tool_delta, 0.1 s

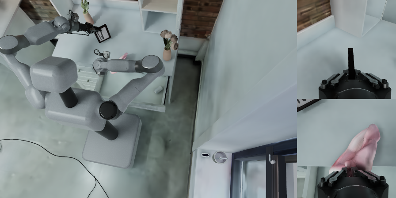R -352 1354 756, 5 89 45, 99 2 -15, 10. L -455 1251 1019, 65 67 35, 48 0 -88, 13. Camera 1764, -7 94 34, 100 7 0

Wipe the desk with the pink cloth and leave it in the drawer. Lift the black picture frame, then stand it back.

R461525461495493511490 L536523540495500505487
